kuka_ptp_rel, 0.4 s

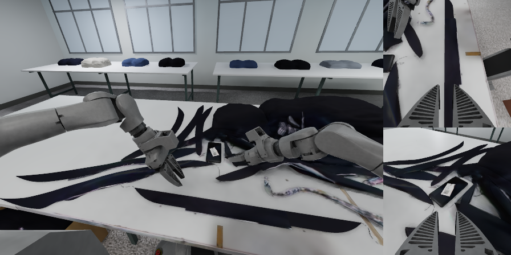R joints -72 -61 -21 -119 65 -52 -2, 324 -168 79, 59 42 -70, 56 -83 -2, 40. L joints 22 65 72 -118 -24 34 -67, 171 83 110, -9 -49 -87, -98 19 0, 30. Base. Camera -235 27 593, 85 1 -52, 0 -100 -2

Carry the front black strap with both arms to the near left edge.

R: PTP_REL {A1 -13.19, A2 -15.42, A3 6.73, A4 0.34, A5 -3.36, A6 16.07, A7 16.97}
R: GRIP(40.0)
L: PTP_REL {A1 -0.57, A2 0.03, A3 1.00, A4 0.00, A5 -0.38, A6 -0.11, A7 0.38}
L: GRIP(29.4)
